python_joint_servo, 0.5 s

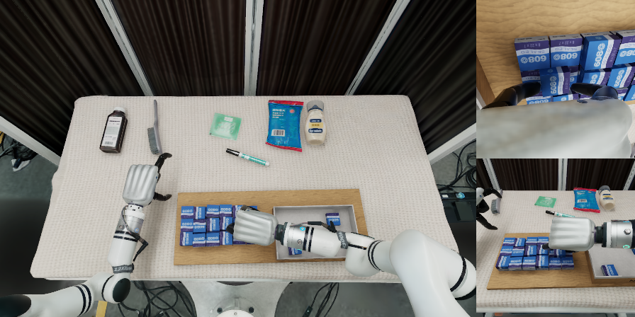R joints 62 -100 -15 -61 -105 64 -23, 353 -22 47, 25 18 -95, -3 98 18, 38, tips -3 95 121, -14 130 140, -19 78 87, -34 80 74, -52 78 70. L joints -30 -105 -13 -66 72 71 21, 480 196 90, 41 -56 -72, 85 -4 52, 105, tips 9 67 142, 20 161 140, 24 79 86, 38 78 74, 53 77 64. Camera 198 -2 873, 40 0 -92, 1 -100 0
right.servo_j([1.074, -1.751, -0.268, -1.064, -1.836, 1.121, -0.406])
right.gripper.move(0.038)
right.move_thumb(-0.003, 0.095, 0.121)
right.move_index(-0.014, 0.130, 0.140)
right.move_middle(-0.019, 0.078, 0.087)
right.move_ring(-0.034, 0.080, 0.074)
right.move_little(-0.052, 0.078, 0.070)
left.servo_j([-0.530, -1.840, -0.229, -1.145, 1.257, 1.236, 0.372])
left.gripper.move(0.105)
left.move_thumb(0.009, 0.067, 0.142)
left.move_index(0.020, 0.161, 0.140)
left.move_middle(0.024, 0.079, 0.086)
left.move_ring(0.038, 0.078, 0.074)
left.move_little(0.053, 0.077, 0.064)

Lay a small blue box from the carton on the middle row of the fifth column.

right.servo_j([1.034, -1.840, -0.259, -0.926, -1.860, 1.212, -0.344])
right.gripper.move(0.045)
